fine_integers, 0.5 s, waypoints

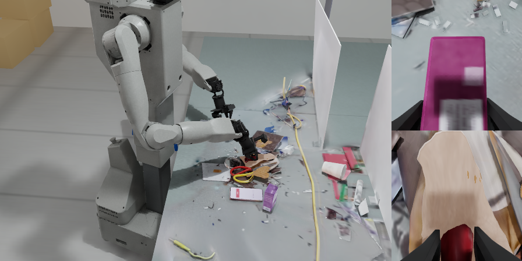R 557 60 35, 45 23 -86, 45 -89 -1, 31. L 327 216 87, 41 -22 -88, -48 -88 -1, 57. Base. Head 0 57. Camera 985 -1530 1310, -36 74 -56, 90 43 0
55739,5994,3522,-28404,-6661,-7650,3073,32710,21579,8712,28504,-7382,7089,5727,0,0,0,4,9922

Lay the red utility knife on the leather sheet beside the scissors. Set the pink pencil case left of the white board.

56093,5666,3542,-28414,-6614,-7701,1666,29399,15293,8325,28455,-7493,7063,4494,-6,-10,-3,0,9920
